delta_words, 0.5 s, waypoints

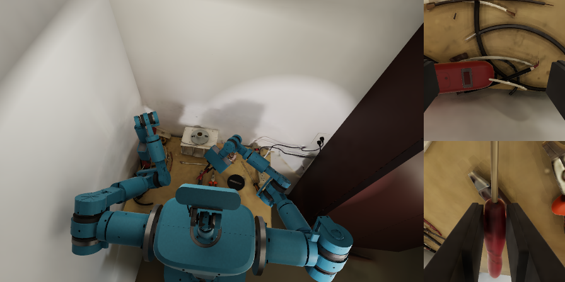R 5 1187 612, -48 87 -13, 68 28 -68, 14. L -317 1085 642, 0 100 0, -7 0 -100, 72. Camera 1260, 2 82 57, 100 -3 0

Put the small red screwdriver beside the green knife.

R left 77 down 20 near 12 tipaway 12 ccw 30 tipleft 13 close 14 L right 0 close 1
